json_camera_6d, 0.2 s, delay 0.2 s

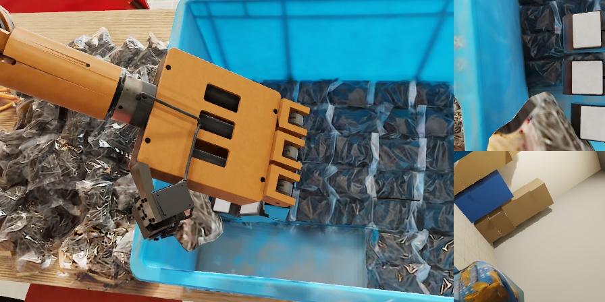R 444 317 486, 20 -74 65, -98 -11 18, 114, tips -129 -30 147, -226 -162 112, -204 -195 108, -175 -220 96. L -42 65 530, -54 31 79, 67 -40 62, 42, tips -134 59 129, -142 114 126, -113 136 125, -86 158 115. Camera 758, -17 -35 -92
{"right": {"position": [0.444, 0.317, 0.486], "rotation": [0.060, 0.668, 0.742, -0.977, -0.113, 0.181], "gripper": 0.114, "thumb": [-0.129, -0.030, 0.147], "index": [-0.226, -0.162, 0.112], "middle": [-0.204, -0.195, 0.108], "ring": [-0.175, -0.220, 0.096]}, "left": {"position": [-0.042, 0.065, 0.530], "rotation": [-0.508, -0.861, -0.008, 0.675, -0.404, 0.618], "gripper": 0.042, "thumb": [-0.134, 0.059, 0.129], "index": [-0.142, 0.114, 0.126], "middle": [-0.113, 0.136, 0.125], "ring": [-0.086, 0.158, 0.115]}}

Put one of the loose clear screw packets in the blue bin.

{"right": {"position": [0.442, 0.318, 0.487], "rotation": [0.059, 0.669, 0.741, -0.977, -0.114, 0.181], "gripper": 0.114, "thumb": [-0.129, -0.030, 0.147], "index": [-0.225, -0.162, 0.112], "middle": [-0.203, -0.194, 0.109], "ring": [-0.175, -0.220, 0.096]}, "left": {"position": [-0.023, 0.101, 0.629], "rotation": [-0.413, -0.910, -0.040, 0.689, -0.341, 0.639], "gripper": 0.041, "thumb": [-0.134, 0.059, 0.129], "index": [-0.142, 0.114, 0.126], "middle": [-0.113, 0.136, 0.125], "ring": [-0.086, 0.158, 0.115]}}
